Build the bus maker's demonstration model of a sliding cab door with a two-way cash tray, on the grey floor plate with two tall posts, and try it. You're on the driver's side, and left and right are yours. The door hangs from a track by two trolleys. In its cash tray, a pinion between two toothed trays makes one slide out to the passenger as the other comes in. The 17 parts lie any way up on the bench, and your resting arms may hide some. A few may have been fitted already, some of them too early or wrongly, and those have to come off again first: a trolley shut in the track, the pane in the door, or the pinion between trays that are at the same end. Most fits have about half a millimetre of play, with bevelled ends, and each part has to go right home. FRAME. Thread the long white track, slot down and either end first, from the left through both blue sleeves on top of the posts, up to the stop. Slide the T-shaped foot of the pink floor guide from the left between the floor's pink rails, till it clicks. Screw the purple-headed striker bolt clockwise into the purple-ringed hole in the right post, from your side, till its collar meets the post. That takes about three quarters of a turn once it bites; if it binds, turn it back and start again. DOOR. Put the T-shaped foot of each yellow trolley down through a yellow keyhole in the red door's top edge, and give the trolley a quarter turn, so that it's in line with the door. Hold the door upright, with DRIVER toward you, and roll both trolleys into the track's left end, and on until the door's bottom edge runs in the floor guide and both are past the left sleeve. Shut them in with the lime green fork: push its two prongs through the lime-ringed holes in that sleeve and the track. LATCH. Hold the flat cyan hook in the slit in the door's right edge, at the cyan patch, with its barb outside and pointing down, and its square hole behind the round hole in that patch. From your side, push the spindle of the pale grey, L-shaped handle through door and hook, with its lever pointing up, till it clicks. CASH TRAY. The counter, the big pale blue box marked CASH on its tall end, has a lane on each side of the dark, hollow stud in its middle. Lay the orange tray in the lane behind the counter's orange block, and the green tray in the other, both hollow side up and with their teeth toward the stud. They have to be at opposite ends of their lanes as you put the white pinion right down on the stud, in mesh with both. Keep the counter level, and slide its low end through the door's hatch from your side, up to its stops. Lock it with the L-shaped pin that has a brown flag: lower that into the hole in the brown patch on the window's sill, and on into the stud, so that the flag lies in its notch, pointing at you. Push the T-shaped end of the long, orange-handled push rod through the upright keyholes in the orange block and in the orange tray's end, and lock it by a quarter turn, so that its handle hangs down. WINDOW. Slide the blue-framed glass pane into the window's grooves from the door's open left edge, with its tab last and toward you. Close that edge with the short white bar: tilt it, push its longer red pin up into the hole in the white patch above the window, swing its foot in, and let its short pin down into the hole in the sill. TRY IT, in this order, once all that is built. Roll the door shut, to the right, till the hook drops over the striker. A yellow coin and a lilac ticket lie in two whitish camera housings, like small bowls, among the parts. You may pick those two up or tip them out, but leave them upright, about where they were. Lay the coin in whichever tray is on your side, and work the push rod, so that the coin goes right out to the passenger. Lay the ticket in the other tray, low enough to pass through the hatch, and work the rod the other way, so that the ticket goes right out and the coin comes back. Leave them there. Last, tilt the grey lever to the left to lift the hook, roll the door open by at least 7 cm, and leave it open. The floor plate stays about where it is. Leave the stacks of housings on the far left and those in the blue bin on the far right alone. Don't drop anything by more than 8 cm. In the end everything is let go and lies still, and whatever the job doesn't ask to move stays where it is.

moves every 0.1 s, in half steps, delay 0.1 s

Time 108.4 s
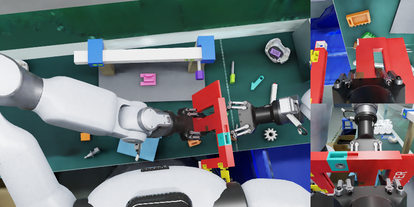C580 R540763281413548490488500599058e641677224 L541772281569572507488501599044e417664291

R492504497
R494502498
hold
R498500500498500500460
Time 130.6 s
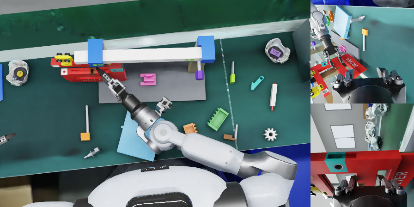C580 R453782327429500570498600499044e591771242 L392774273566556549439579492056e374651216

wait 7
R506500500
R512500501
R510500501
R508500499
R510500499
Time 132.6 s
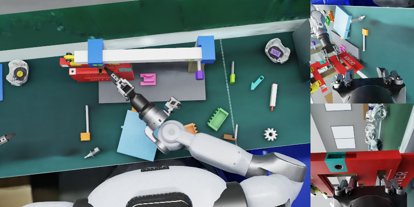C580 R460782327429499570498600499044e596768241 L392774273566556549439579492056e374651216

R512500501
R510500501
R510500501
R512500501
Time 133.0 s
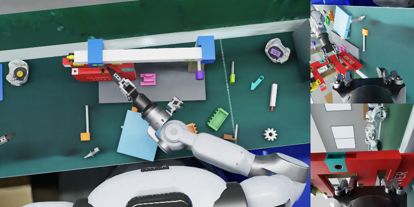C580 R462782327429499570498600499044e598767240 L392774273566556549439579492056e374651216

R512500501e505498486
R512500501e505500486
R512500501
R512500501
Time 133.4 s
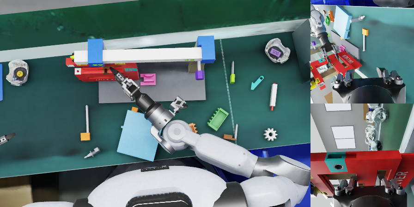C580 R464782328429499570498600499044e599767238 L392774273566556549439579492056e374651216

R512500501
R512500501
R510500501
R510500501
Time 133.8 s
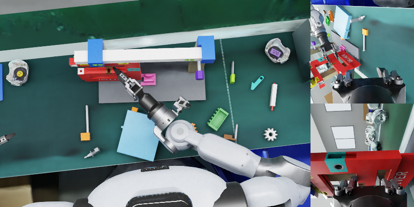C580 R467782328429499570498600499044e601766238 L392774273566556549439579492056e374651216

R512500501
R514500501
R514500501
R512500501
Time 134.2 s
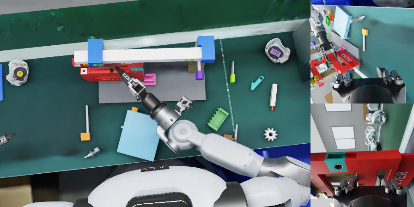C580 R469782328429499570498600499044e603765237 L392774273566556549439579492056e374651216

R512500501
R512500501
R514500501
R512500501
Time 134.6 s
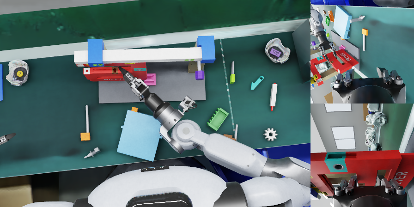C580 R472782328429499570498600499044e605763237 L392774273566556549439579492056e374651216

R512500501
R512500501
R514500501
R514500501e505498486
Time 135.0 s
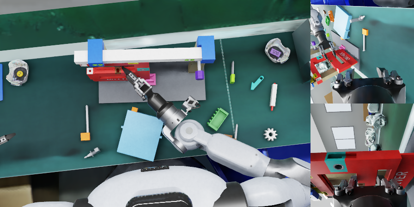C580 R474782328429499570498600499044e607762236 L392774273566556549439579492056e374651216

R514500501e505498486
R512500501
R512500501
R512500501
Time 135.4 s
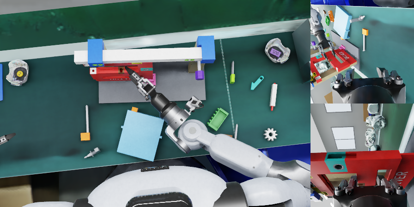C580 R476782328429499570498600499044e608761235 L392774273566556549439579492056e374651216

R512500501
R512502501
R514502501
R514500501
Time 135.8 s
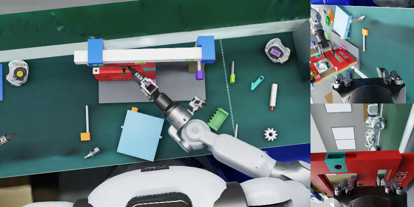C580 R479782328429499570498600499044e610760234 L392774273566556549439579492056e374651216

R514500501
R512502501
R512502501
R512502501
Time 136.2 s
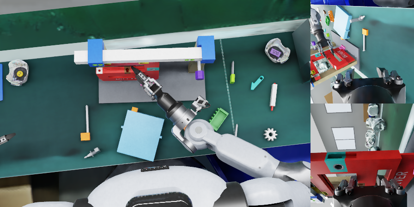C580 R481782328429499570498600499044e612759234 L392774273566556549439579492056e374651216

R514502501
R514502501
R514502501
R512502499
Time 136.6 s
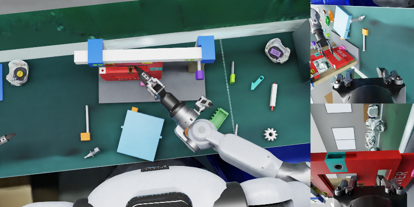C580 R484782328429499570498600499044e613757233 L392774273566556549439579492056e374651216

R512502499
R508502501
hold
hold
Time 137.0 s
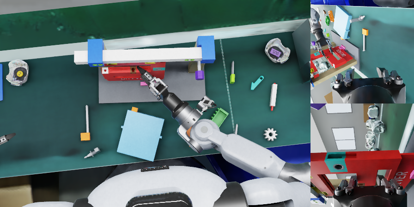C580 R485782328429499570498600499044e614756233 L392774273566556549439579492056e374651216

hold
R504504500
R508506501
R506504500
R504504500
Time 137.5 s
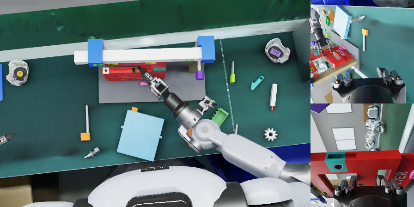C580 R486782328429499570498600499044e615756233 L392774273566556549439579492056e374651216

R502504500
R502504500
R500504500
R500504500
R500504500
R500504500
R500504500500500500514
R500504500500500500514
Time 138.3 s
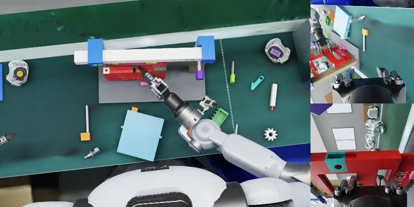C580 R486782328429499570498600499044e615756233 L392774273566556549439579492056e374651216

R500502500500500500512
R500506500
R500506500
R500504500
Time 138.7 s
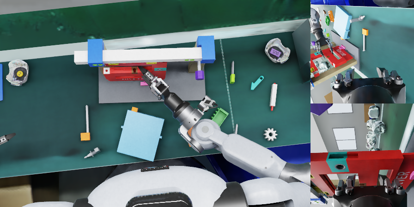C580 R486782328429499570498600500056e616755232 L392774273566556549439579492056e374651216

R500504500
R511504491
R519502481
R534500468498498494500
R541494461499498490500
R547486457497498480500
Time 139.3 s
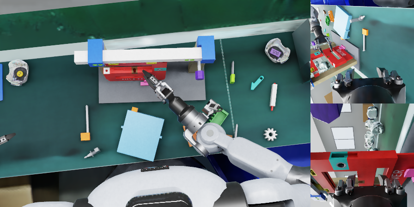C580 R493783323428502570502600499056e621748231 L392774273566556549439579492056e374651216

R547482453494496472500
R555470452493494461470
R560468450493492453470e568372505
R571470455493492451478e559358510
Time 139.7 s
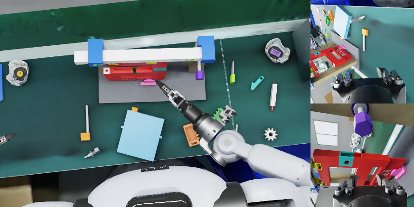C580 R503782316430523567526596494040e633731231 L392774273566556549439579492056e374651216

R583482462491492453494
R594498472491492453500
R600508481493492453500
R605520491493494455500
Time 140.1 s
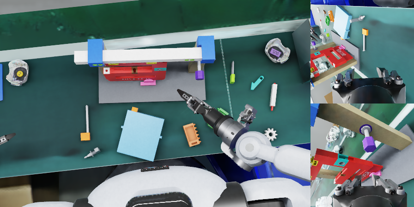C580 R525782309441553561561578491026e641697236 L392774273566556549439579492056e374651216

R606528499493494457500
R606534509493494457500
R607538515493494455500
R600546529493494451500e495482512
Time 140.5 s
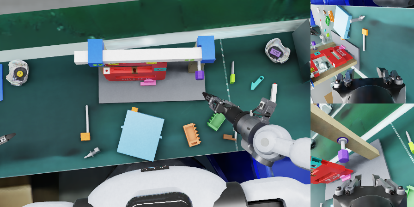C580 R546789309459573555583555490026e641680239 L392774273566556549439579492056e374651216

R589552540493494449500e506540502
R573554549493494449500
R562556556493494449500
R544544555495498460500
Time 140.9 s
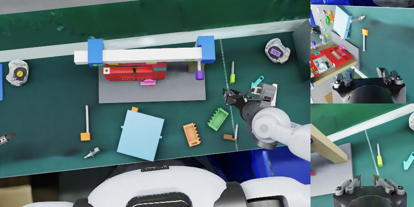C580 R563802317488587547598517494026e641695237 L392774273566556549439579492056e374651216

R533534550496500470500
R518524531497498482500
R511518519499498490500
R508508507500500494500
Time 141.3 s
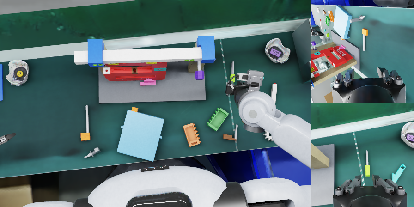C580 R568807324501589546600501495026e637721234 L392774273566556549439579492056e374651216

R502504500
hold
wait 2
R498516504
R497530510
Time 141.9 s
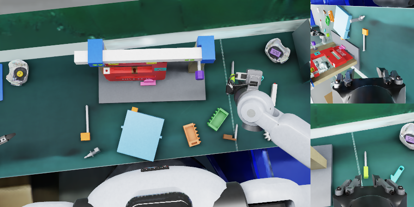C580 R568808325502588547600500494026e636724234 L392774273566556549439579492056e374651216

R499532510498500500500
R501526508
R501520508e499498512
R502518506e501494514
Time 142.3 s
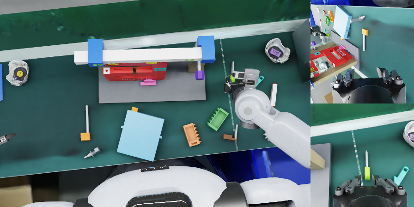C580 R568813326502589546600500494026e635728234 L392774273566556549439579492056e374651216

R504514506
R504512506
R502512506
R502510506
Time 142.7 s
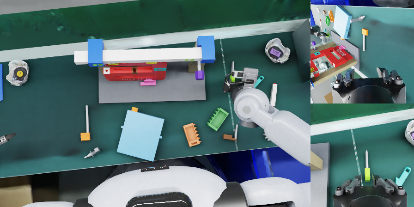C580 R568816328502589546600500494026e634728236 L392774273566556549439579492056e374651216

R500510504
R500508502e503490510
R500504500e505486510
R504502500
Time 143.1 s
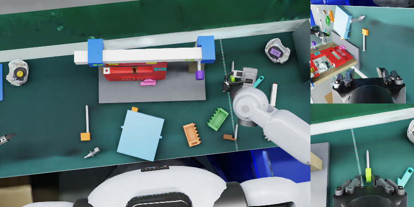C580 R568817328502589546600500494026e634728237 L392774273566556549439579492056e374651216

R502502500498500500473
R502502500498500500473
R504500502500500500484
R502500500500500500489
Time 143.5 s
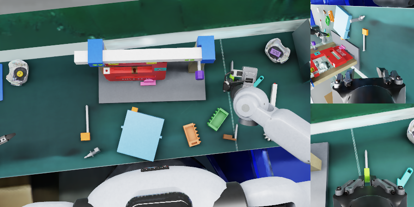C580 R568817328502589545600501494011e635727238 L392774273566556549439579492056e374651216

R502500500500500500489
R502500500500500500489
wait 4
R500484500
R498470498
R481456481501498510490
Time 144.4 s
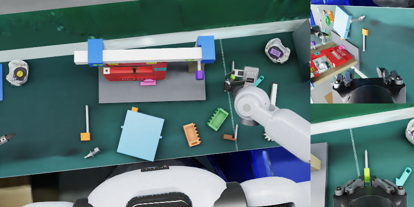C580 R569815328503589545600500494011e636723237 L392774273566556549439579492056e374651216

R465452461501496520490
R449462432498494530490
R432474413497494538490
R426480411497494538490
